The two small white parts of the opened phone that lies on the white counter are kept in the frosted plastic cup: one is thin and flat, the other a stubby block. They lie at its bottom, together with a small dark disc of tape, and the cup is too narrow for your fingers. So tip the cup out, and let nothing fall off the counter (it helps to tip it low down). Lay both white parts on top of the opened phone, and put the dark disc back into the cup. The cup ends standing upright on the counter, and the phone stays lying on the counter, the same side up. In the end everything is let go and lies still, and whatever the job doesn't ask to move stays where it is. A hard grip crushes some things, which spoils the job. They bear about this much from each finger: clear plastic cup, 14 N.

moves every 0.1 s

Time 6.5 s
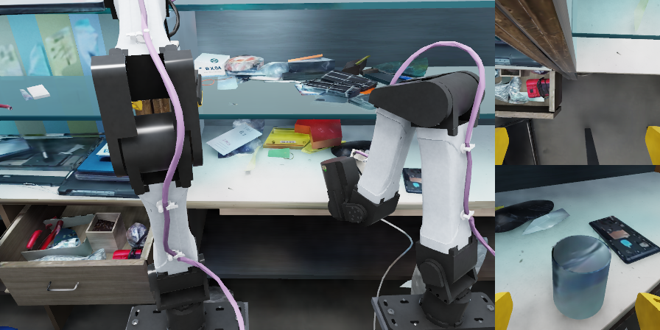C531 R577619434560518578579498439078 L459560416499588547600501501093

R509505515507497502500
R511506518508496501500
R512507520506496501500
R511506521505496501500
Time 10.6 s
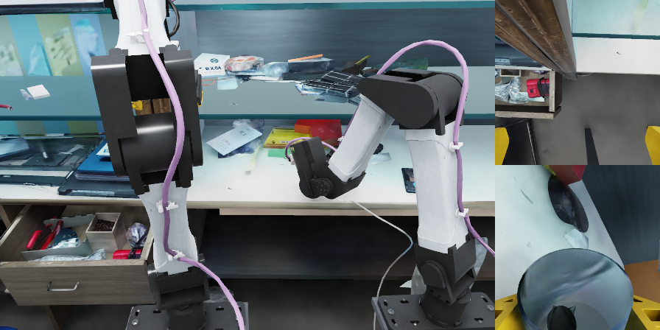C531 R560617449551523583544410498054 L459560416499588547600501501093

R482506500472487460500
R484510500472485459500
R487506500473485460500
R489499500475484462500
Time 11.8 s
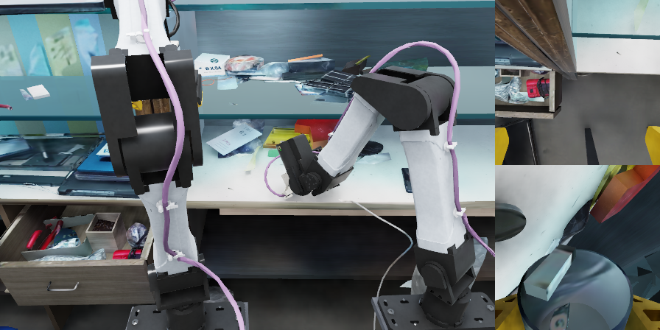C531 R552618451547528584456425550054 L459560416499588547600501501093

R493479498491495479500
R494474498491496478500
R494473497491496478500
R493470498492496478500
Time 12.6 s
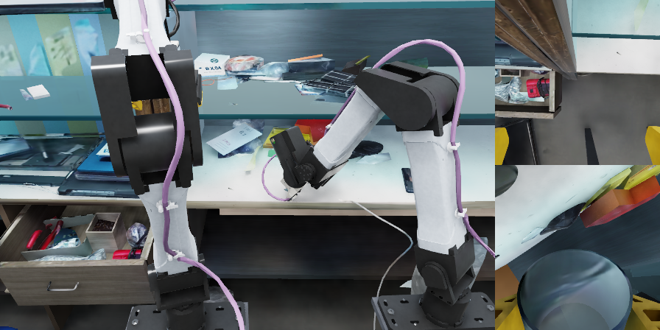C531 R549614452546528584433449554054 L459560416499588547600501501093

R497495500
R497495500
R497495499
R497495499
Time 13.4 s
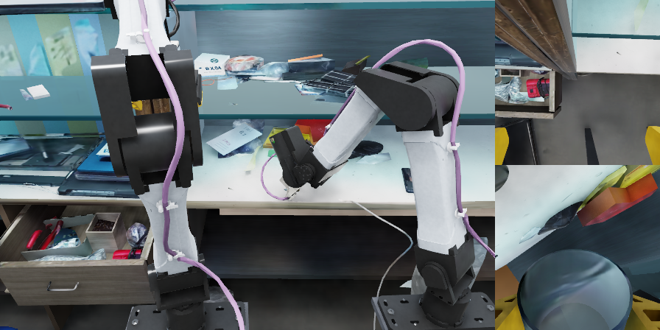C531 R549613452546528585434447553054 L459560416499588547600501501093

R499507499527514540500
R500513497526513541500
R494512495524509541500
R489510495523506542500
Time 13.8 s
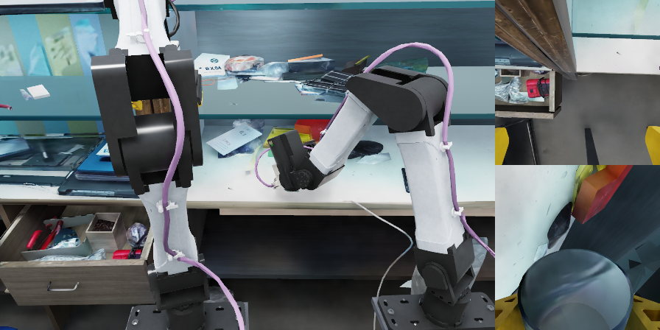C531 R546613453545523586469413539054 L459560416499588547600501501093

R480510494521502543500
R472511494520498544500
R465512494518495545500
R460511495517493546500
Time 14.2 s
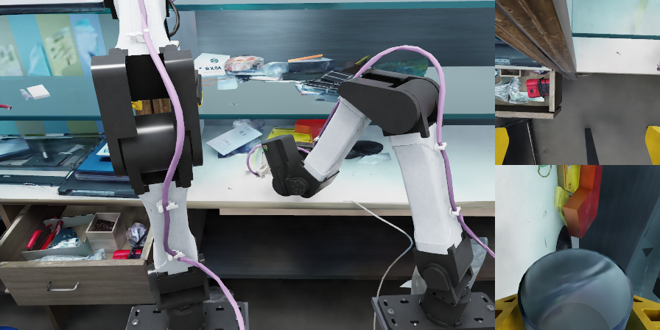C531 R537613452536520591506402519054 L459560416499588547600501501093

R454508496515491547500
R450505497514489548500
R446503498512488550500
R444502499510488551500
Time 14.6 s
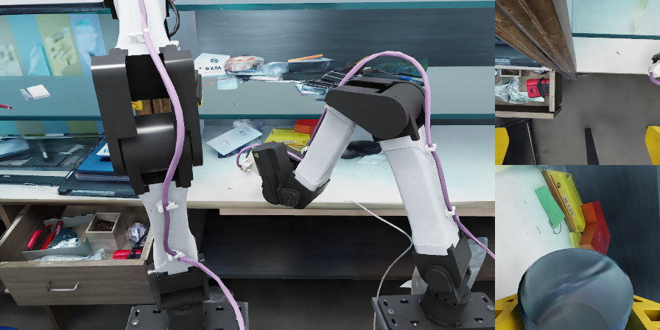C531 R523615450519519596545411509054 L459560416499588547600501501093

R445502499508488552500
R447504499506488552500
R453510498504489552500
R456513498502490553500
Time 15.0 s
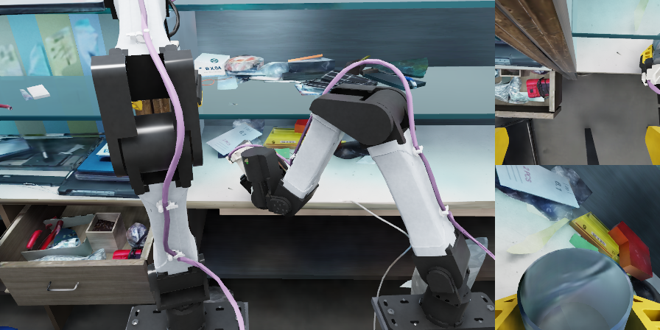C531 R508616449502517599579439509054 L459560416499588547600501501093

R463516498500492553500
R467516498499494553500
R475515498498496551500
R481515498498498549500
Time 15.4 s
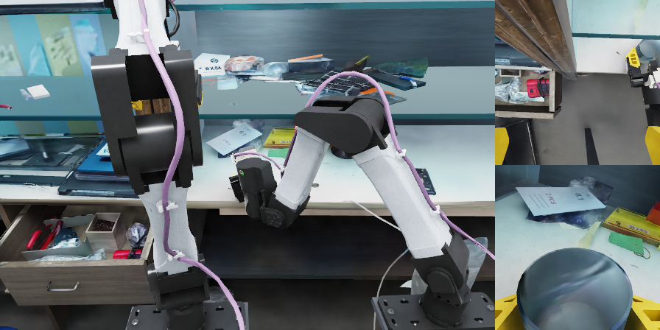C531 R501621449492515599597479511054 L459560416499588547600501501093

R488515499498498533500
R491515499499498518500
R493514499499497509500
R493513499499497506500
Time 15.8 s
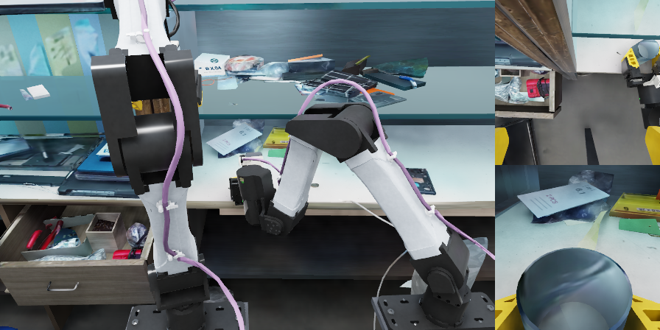C531 R500624449491514599600497509054 L459560416499588547600501501093

R495506500499498503500
R498500500499499500500
R498501500499499499540
R497501500499499499540
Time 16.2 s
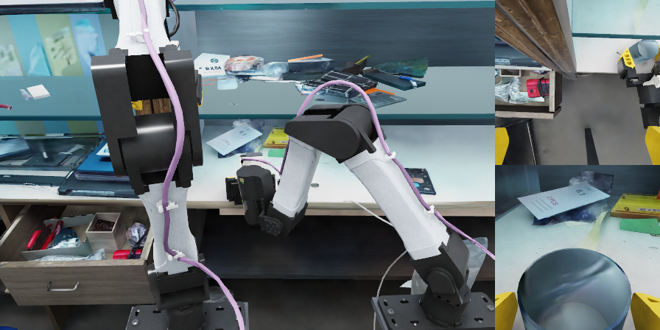C531 R500624449491513599600498509082 L459560416499588547600501501093

R497501500499499499522
R498501500
R498502499
R498502499
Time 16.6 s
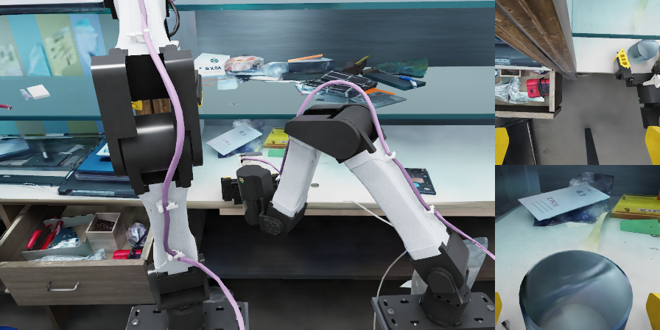C531 R500624449491513599600498509093 L459560416499588547600501501093

R503494484499500501500
R507485469500501504500
R511483458499501503500
R512480457499501503500
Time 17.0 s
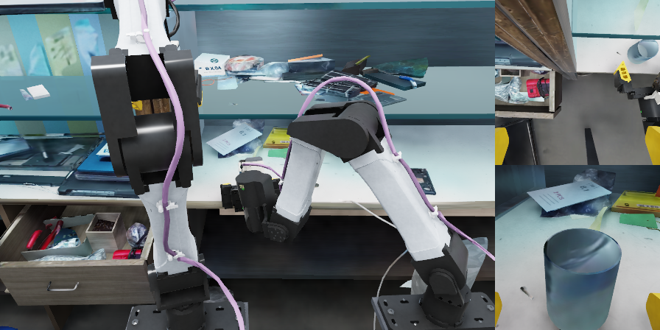C531 R500623440489514598599497512093 L459560416499588547600501501093

R528487471494501502500
R545499482489500499500
R561506492485500498500
R566509499483499499500
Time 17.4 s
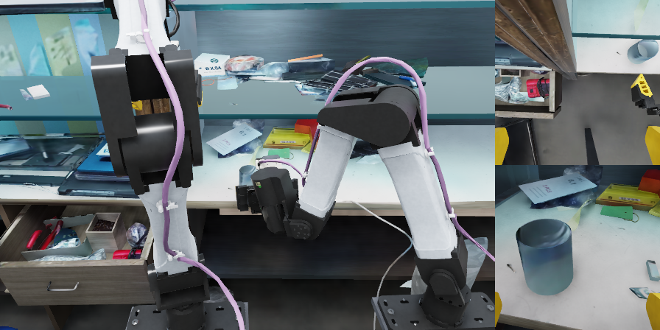C531 R512620433489523597599496512093 L459560416499588547600501501093

R562511505484498499495
R555512506485496499495
R549514509487495499495
R546514510488495499495
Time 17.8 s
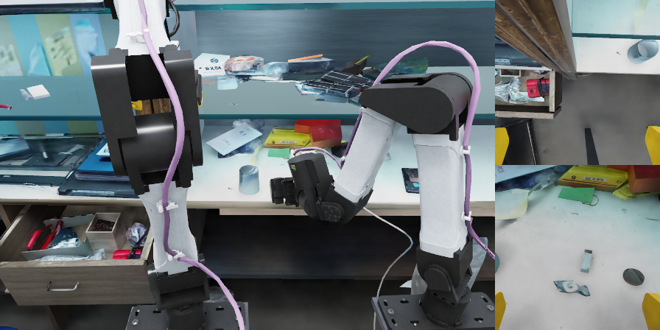C531 R532622438492535593600497509086 L459560416499588547600501501093

R529506509493497500495
R512498507498498501495
R500496502500497502495
R498495500501497502495
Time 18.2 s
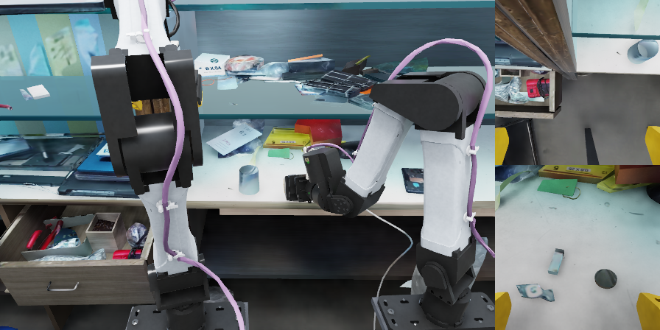C531 R538623440493539592600497509079 L459560416499588547600501501093

R498495500501497502495
R498495500501498501495
R499495499501498501495
R499495500501498502495
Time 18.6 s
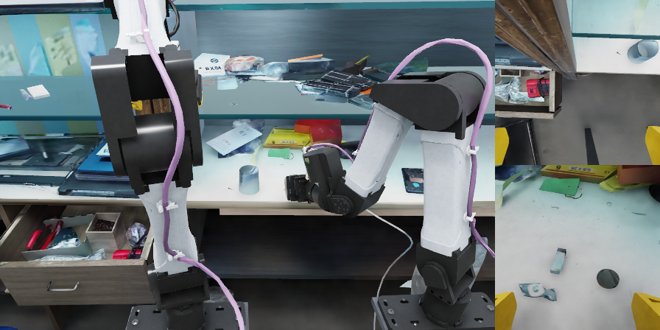C531 R537623440492539592599497510072 L459560416499588547600501501093

R499495500501499502495
R500496499501499501495
R501497499
hold
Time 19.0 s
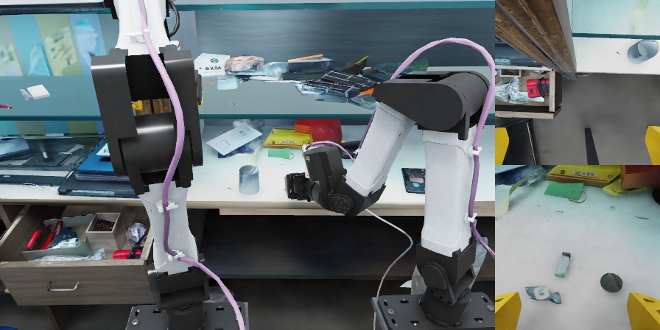C531 R537621440490538592599498511067 L459560416499588547600501501093

R502501499
R502502499
R502501499
hold
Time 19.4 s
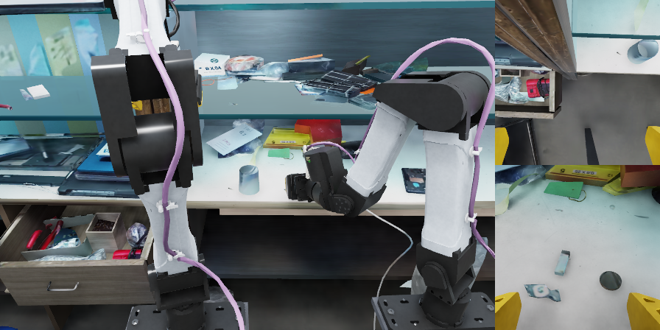C531 R537622440490538592599498512067 L459560416499588547600501501093

hold
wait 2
R503503509502495501495
R506508517503491502495
R510513521503489502495
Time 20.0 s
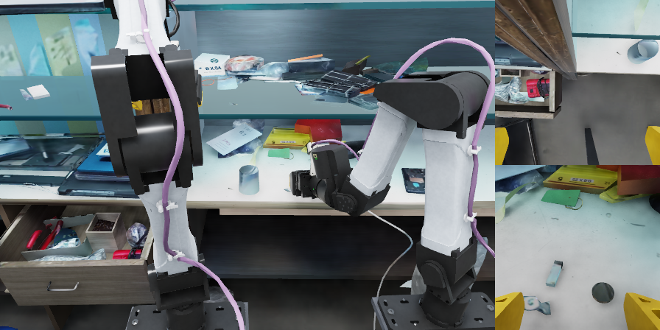C531 R539620442488535593599499513062 L459560416499588547600501501093

R509520518501487500495
R506519517500486499495
R505516518500487499495
R502526511493491498495
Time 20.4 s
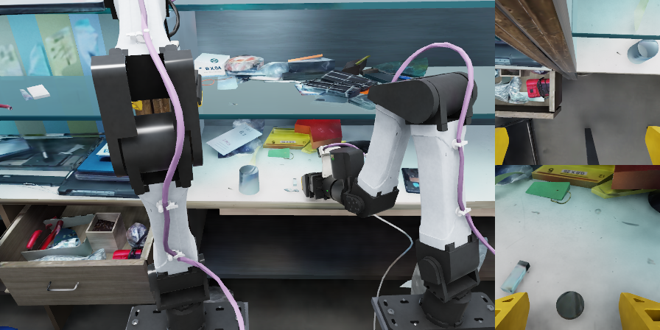C531 R547627449482536591598499520055 L459560416499588547600501501093

R497535505486494497495
R492534503486496498495
R493535502485498497495
R495525502491499499495
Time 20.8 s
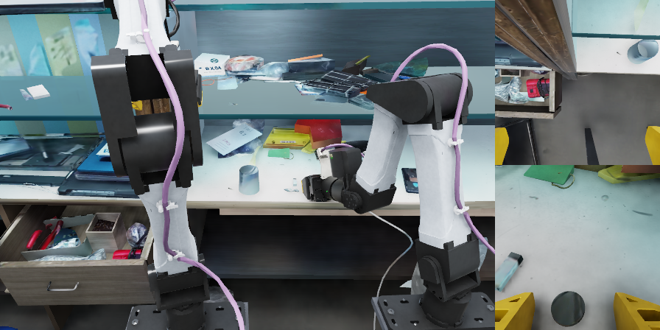C531 R546631451479542588597499523048 L459560416499588547600501501093

R496512504496499500495
R498509500497499500495
R499508497496499499500
R499508497496499499495
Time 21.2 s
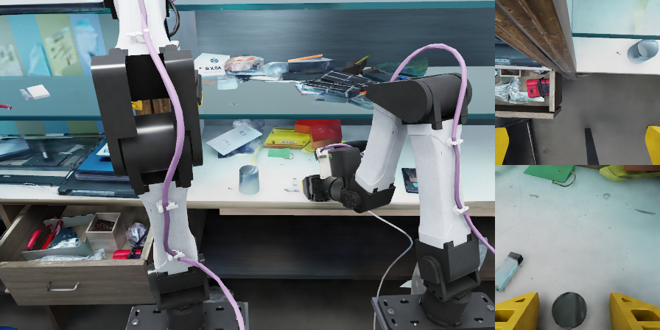C531 R546631451479543588597499524041 L459560416499588547600501501093

R499508497496499499495
R499508497496499499495
R500508497496499499495
R500508497496499499495
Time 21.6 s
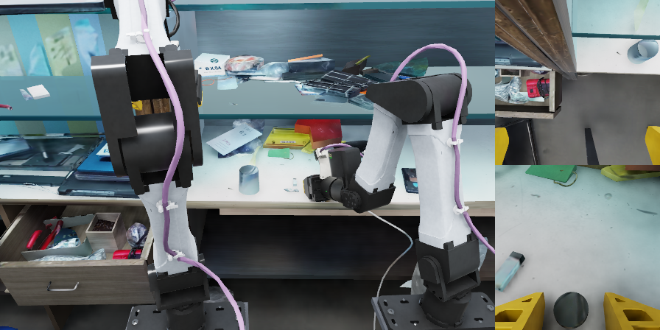C531 R545631451478543588597499524034 L459560416499588547600501501093

R500508497496500499495
R501508498497500499495
R501508498497500499495
R501508498497500499495
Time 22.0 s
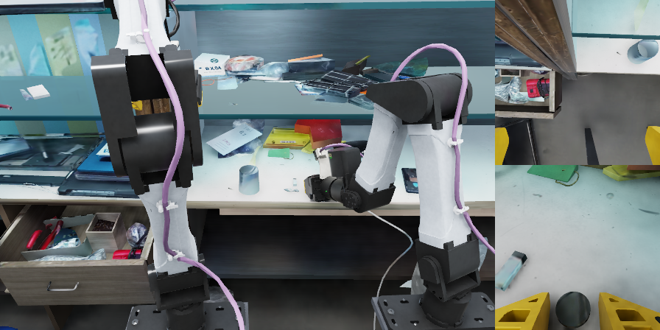C531 R545631451478543587597499525028 L459560416499588547600501501093

R501507498497501499495
R501507498497501499495
R501507498497500499495
R501507498497500499495
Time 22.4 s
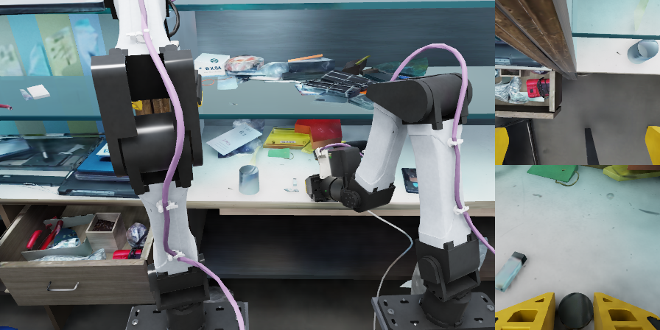C531 R545631451478543587597499525020 L459560416499588547600501501093

R501507497497500499495
R501506498498500499495
R501505498498500499495
R501505498498500499495
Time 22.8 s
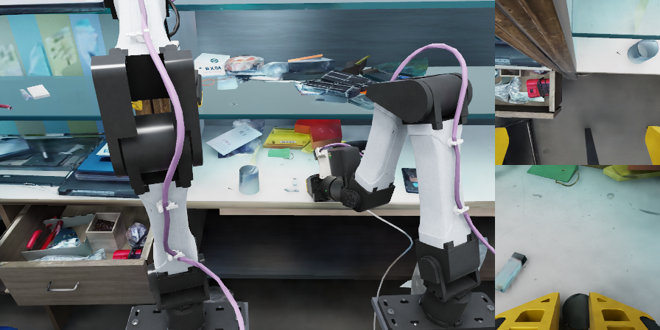C531 R545631451478543587597499525015 L459560416499588547600501501093

R501505498498500499495
R501505498498500499495
R501505497498500499495
R501480500509501502508
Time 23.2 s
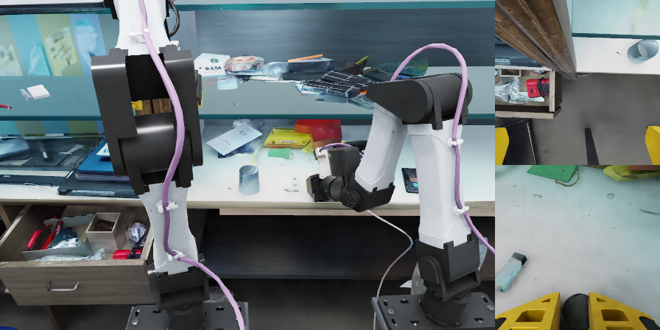C531 R545631451478543587597499525014 L459560416499588547600501501093

R500455503520501505500
R500461500517500504500
R500465500515500504500
R498465504515500504500
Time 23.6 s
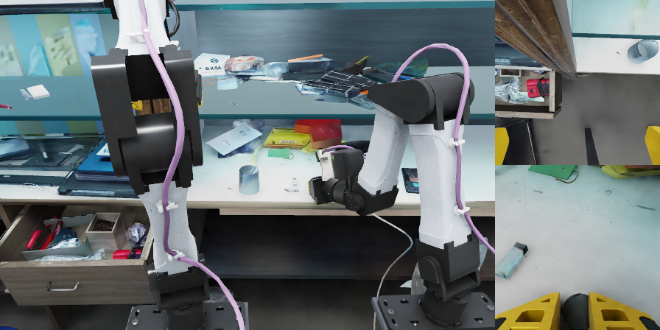C531 R546631449478543588597499525014 L459560416499588547600501501093

R497465506515500504500
R496465507514500504500
R496465508514500504500
R496465508514500504500
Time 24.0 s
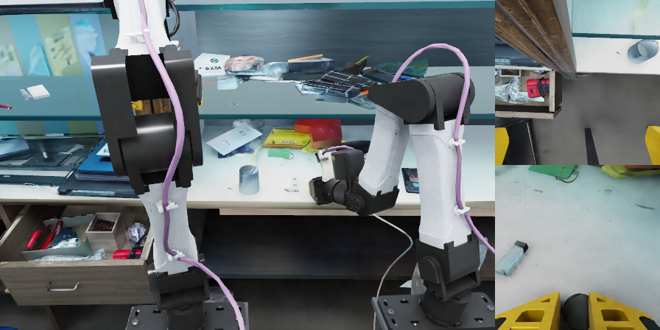C531 R546631448478542588597499525014 L459560416499588547600501501093

R496465508514500504500
R497466508514500504500
R497470508513501504500
R498477507510501504500
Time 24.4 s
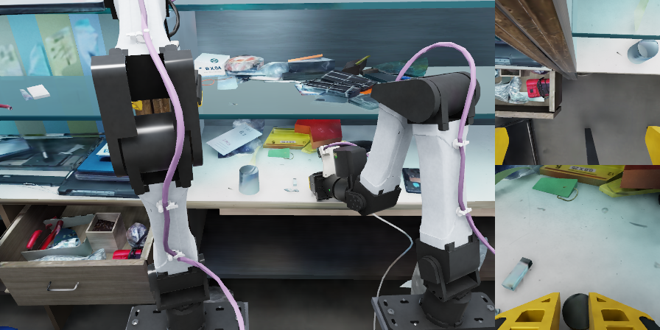C531 R546626449477537590597498525014 L459560416499588547600501501093

R499483506508501503500
R499487504506500503500
R499491503504500502500
R499496501
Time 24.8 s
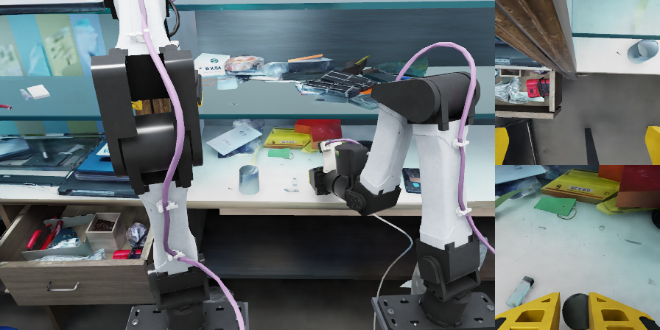C531 R546622451477530592597499525014 L459560416499588547600501501093

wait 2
R500502499
R500503499
R500503499
R500502500
R500502500
R500502500
R500502500
hold
R500502500
R500502499
R482485498505506503500
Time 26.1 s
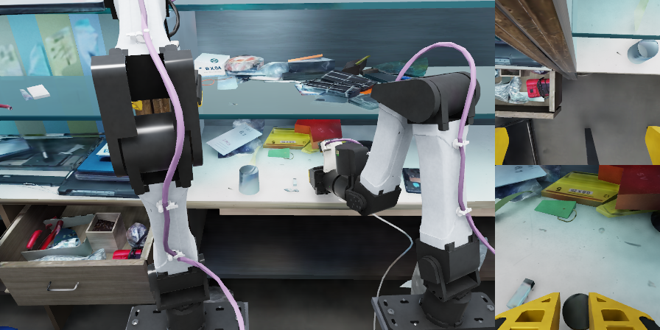C531 R546622451477530593597499524014 L459560416499588547600501501093

R464468497510511505500
R449464493512512505500
R448463495513513505500
R455475496510513503500
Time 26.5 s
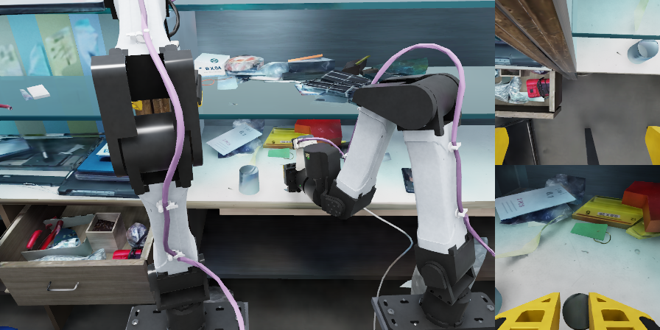C531 R526613446479519596598499522014 L459560416499588547600501501093

R457489495507512501500
R472495496504509500500
R487496497503506499500
R501497501501505499500
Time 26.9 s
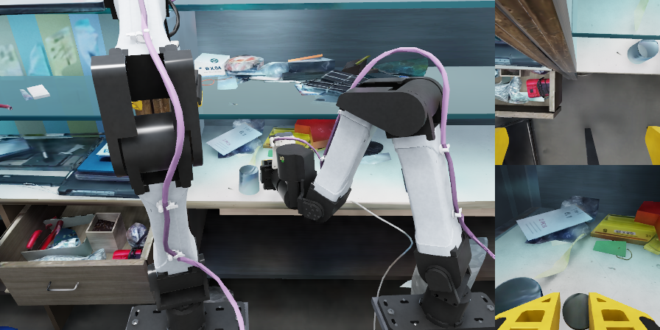C531 R515609443482512598598499518014 L459560416499588547600501501093

R504498504501504500500
R501499504
R500499503
R500499503
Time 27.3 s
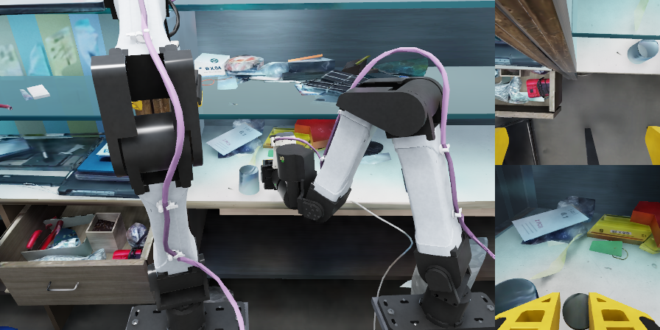C531 R516609443484512598599499516014 L459560416499588547600501501093

R500499503
R499499503
R499499503
R499500502
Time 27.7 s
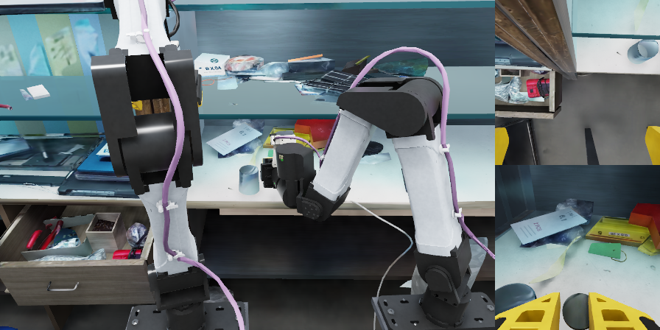C531 R516608444485511598599499515014 L459560416499588547600501501093

R500502501
R500503501
R500503501
R500503500
hold
